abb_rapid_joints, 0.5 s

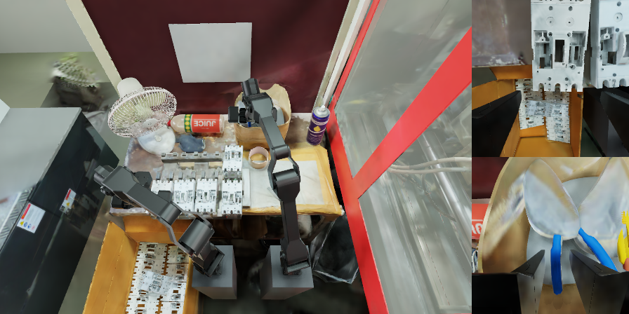R joints 15 129 129 -58 3 14, 538 -2 174, 52 8 -85, 2 -100 -8, 25. L joints 57 86 77 -77 9 60, 169 350 158, 17 -3 -99, -5 -100 3, 80. Camera -155 33 978, 53 2 -85, 1 -100 -2
T_ROB_R: MoveAbsJ [15.4,128.8,128.5,-58.3,3.5,14.2], vmax, fine, tool0;
T_ROB_R: g_MoveTo 25.1;
T_ROB_L: MoveAbsJ [57.3,86.4,77.1,-77.1,9.4,59.7], vmax, fine, tool0;
T_ROB_L: g_MoveTo 80.3;

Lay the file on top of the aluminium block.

T_ROB_R: MoveAbsJ [16.4,117.1,123.9,-67.1,2.4,12.1], vmax, fine, tool0;
T_ROB_R: g_MoveTo 25.2;
T_ROB_L: g_MoveTo 80.6;
